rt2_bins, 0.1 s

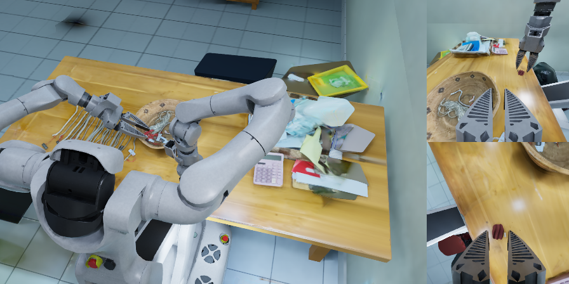R 307 -90 49, 0 0 -100, 93 -37 0, 52. L 434 135 146, 7 -79 -61, -100 -9 -1, 31. Camera -274 -334 1150, 58 15 -80, 25 -97 -1

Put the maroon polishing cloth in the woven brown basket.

0 129 128 122 128 127 131 144 128 128 128 128 128 128 186
